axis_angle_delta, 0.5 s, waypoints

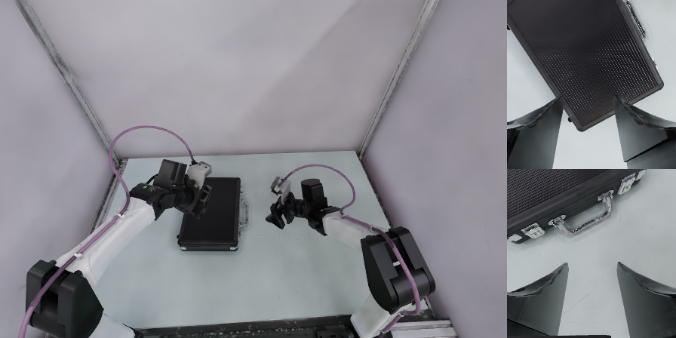R 387 -106 103, 45 76 -47, 86 -52 -1, 59. L 376 145 177, 54 -34 -77, -54 -84 0, 59. Camera -79 -14 869, 66 -3 -75, -5 -100 0

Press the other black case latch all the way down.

done
